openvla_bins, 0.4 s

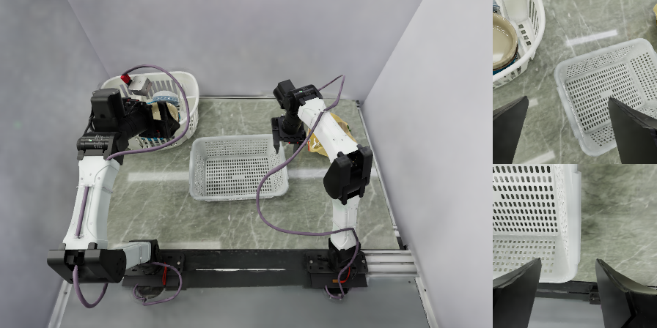R 139 -52 944, -6 40 91, 100 -2 7, 58. L -244 -123 793, 38 -46 81, 93 15 -35, 87. Camera 962, 1 -51 -86

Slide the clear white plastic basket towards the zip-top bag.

128 132 134 123 131 128 171 128 128 128 128 128 128 255
